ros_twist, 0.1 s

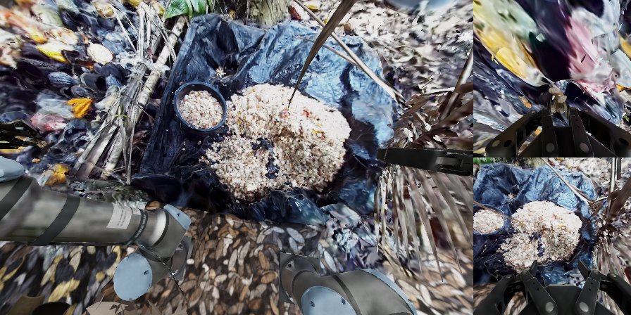R 370 -340 534, 50 1 -87, -2 -100 -3, 88. L 380 841 368, 10 -2 -99, 81 -58 9, 31. Camera 228 -40 803, 36 11 -93, 13 -99 -7

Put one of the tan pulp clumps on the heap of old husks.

right_twist: {linear: {x: 0.000, y: 0.000, z: 0.000}, angular: {x: 0.00, y: 0.00, z: 0.00}}
right_gripper: {position: 0.088}
left_twist: {linear: {x: 0.000, y: 0.000, z: 0.000}, angular: {x: 0.00, y: 0.00, z: 0.00}}
left_gripper: {position: 0.001}
